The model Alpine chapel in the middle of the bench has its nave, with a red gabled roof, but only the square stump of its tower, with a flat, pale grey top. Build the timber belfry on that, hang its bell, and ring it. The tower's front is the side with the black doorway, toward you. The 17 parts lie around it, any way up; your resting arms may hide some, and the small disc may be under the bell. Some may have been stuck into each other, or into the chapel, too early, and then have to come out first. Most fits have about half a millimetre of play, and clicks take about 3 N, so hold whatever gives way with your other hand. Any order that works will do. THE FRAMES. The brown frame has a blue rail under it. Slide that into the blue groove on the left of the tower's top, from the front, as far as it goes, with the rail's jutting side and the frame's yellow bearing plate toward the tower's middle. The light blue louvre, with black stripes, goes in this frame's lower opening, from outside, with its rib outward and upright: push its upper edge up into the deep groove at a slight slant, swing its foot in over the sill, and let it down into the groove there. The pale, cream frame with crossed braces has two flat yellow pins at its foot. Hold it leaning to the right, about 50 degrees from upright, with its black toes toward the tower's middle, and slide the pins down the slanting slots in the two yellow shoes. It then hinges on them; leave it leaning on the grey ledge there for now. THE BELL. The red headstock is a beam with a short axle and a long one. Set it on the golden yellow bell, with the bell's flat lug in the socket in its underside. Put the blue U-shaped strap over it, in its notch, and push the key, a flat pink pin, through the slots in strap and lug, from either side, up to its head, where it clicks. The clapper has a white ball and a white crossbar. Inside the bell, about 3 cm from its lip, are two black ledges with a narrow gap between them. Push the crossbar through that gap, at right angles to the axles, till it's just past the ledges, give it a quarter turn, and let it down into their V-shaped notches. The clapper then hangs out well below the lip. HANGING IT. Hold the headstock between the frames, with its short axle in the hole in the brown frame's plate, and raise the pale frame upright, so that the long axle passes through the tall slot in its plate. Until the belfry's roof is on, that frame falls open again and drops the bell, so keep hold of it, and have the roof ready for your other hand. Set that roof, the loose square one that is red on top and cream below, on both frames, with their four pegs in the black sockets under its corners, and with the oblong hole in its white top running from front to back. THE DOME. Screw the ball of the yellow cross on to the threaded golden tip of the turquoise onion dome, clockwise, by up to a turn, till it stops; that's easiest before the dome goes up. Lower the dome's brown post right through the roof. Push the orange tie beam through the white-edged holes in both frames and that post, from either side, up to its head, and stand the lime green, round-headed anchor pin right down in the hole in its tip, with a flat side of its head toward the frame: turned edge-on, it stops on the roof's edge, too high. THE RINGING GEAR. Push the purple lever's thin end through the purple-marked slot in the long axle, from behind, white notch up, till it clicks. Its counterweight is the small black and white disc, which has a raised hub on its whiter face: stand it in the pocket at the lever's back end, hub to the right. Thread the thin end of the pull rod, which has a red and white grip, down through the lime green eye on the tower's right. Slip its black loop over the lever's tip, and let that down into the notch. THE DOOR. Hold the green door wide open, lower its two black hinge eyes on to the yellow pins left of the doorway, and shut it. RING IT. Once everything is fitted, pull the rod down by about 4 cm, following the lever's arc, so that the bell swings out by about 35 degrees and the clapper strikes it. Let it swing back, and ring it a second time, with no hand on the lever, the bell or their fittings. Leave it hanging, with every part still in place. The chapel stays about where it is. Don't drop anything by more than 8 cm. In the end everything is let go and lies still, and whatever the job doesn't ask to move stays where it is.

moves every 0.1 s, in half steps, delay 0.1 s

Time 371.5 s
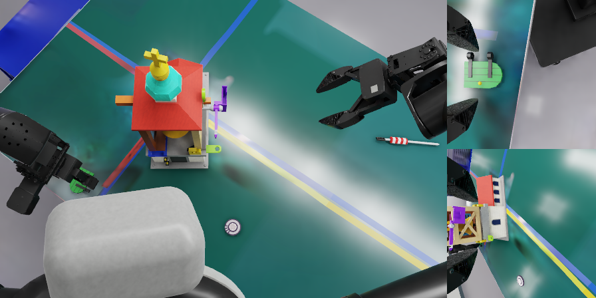C572 R549722343430572495498491400071e593649264 L404775316500600500411500546071e355649289

L500514498
L500512498
L500506498
L501502496
hold
